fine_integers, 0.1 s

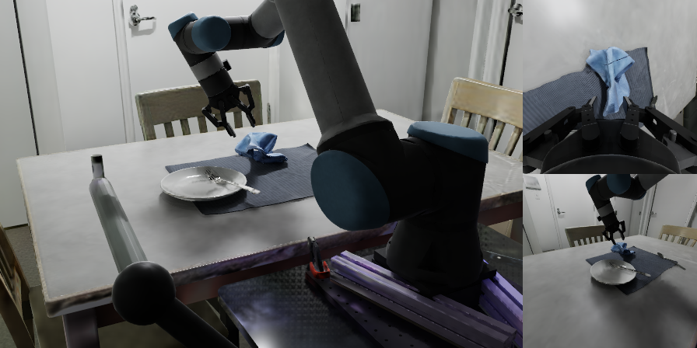R 663 45 104, -18 -43 -88, -34 -81 47, 47. Camera -596 600 504, 84 -41 -36, -44 -90 0
66283,4481,10427,26084,-5247,-1324,4658

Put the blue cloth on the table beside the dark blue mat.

66176,2275,7576,26160,-4788,-1213,4629
